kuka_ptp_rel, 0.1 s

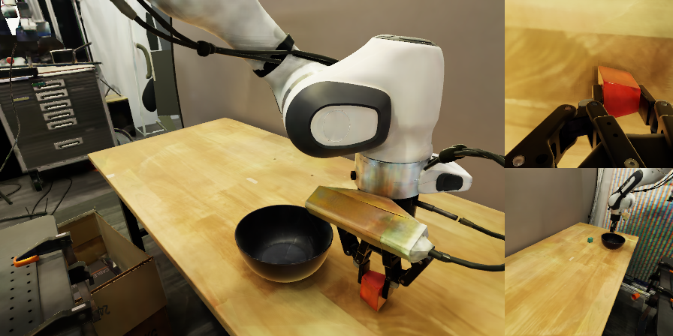R joints -15 47 -13 -94 12 139 -42, 609 -307 32, -2 -2 -100, -15 99 -2, 32. Camera 275 -526 409, 46 78 -43, 84 -54 -6

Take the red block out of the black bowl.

PTP_REL {A1 0.01, A2 -0.04, A3 -0.05, A4 -0.06, A5 0.28, A6 0.06, A7 -0.37}
GRIP(0.5)
